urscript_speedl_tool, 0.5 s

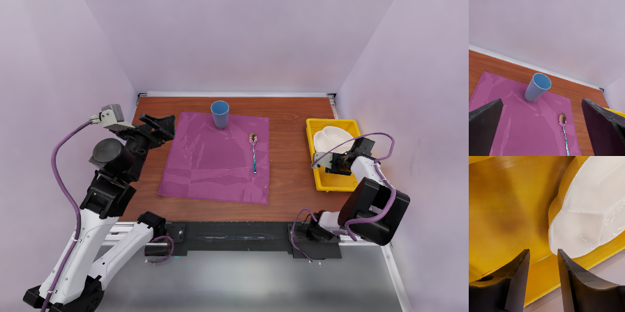R 469 788 387, 4 90 44, 13 -44 89, 31. L -223 471 374, 8 -1 100, 87 -49 -8, 87. Camera 853, 0 88 48, 100 0 0

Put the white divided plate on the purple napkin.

speedl(in_tool([0.000, 0.000, 0.046, 0.00, 0.00, -0.01]), a=5) # right
rq_move(167) # right
speedl(in_tool([0.000, 0.000, 0.000, 0.00, 0.00, 0.00]), a=5) # left
rq_move(2) # left
